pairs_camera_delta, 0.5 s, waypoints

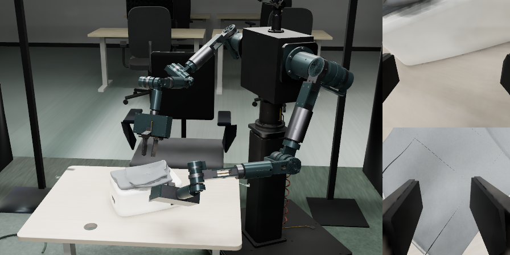R -171 102 1811, -13 99 -2, -89 -11 44, 36. L -106 265 1648, -45 27 85, 89 22 40, 80. Camera 909, 0 -94 -34

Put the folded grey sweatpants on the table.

R: position x=-2 y=-51 z=-20 rotation rx=-0.2 ry=-0.3 rz=+0.3 grip=+9 | L: rotation rx=+0.2 ry=+0.1 rz=+0.0 grip=+1
